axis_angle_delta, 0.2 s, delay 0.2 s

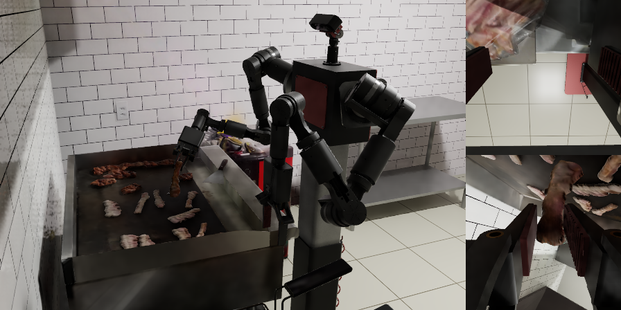R 488 -189 120, 52 78 -36, -84 41 -35, 24. L 376 464 135, 2 -1 -100, 1 -100 1, 86. Camera 845 1408 756, -32 -88 -34, -94 35 0

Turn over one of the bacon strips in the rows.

right position: 0.0 0.2 -2.4; rotation: 0.55 0.72 -0.43 22.5; gripper: 2.1
left position: -0.2 -0.1 -0.2; rotation: -0.87 -0.28 0.40 0.2
